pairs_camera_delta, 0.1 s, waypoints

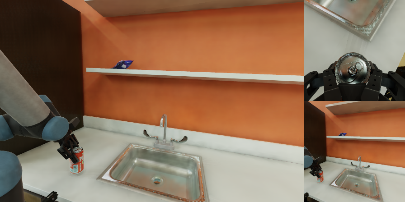R -343 253 595, 40 88 27, 28 16 -95, 54. Camera 459, 5 -98 -17

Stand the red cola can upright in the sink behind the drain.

position x=+3 y=-6 z=+2 rotation rx=+0.4 ry=-0.6 rz=+0.1 grip=-40
